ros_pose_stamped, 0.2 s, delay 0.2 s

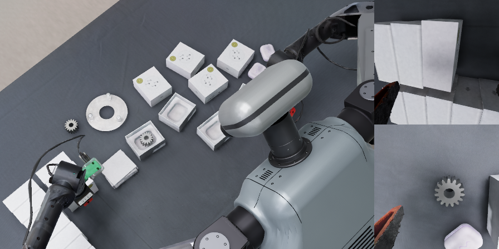R 229 -236 78, -15 9 -98, 97 22 -13, 91. L 419 374 145, 25 1 -97, -97 -6 -25, 91. Camera -81 399 1390, 32 -28 -90, -66 -75 0
right_pose: {position: {x: 0.2288, y: -0.2364, z: 0.0780}, orientation: {x: -0.623, y: -0.777, z: 0.012, w: 0.088}}
right_gripper: {position: 0.0911}
left_pose: {position: {x: 0.4189, y: 0.3742, z: 0.1452}, orientation: {x: -0.722, y: 0.680, z: -0.087, w: 0.091}}
left_gripper: {position: 0.0914}

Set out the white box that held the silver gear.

right_pose: {position: {x: 0.3160, y: -0.1060, z: 0.0869}, orientation: {x: -0.696, y: -0.699, z: -0.108, w: 0.119}}
right_gripper: {position: 0.0916}
left_pose: {position: {x: 0.4188, y: 0.3744, z: 0.1451}, orientation: {x: -0.721, y: 0.681, z: -0.088, w: 0.092}}
left_gripper: {position: 0.0913}
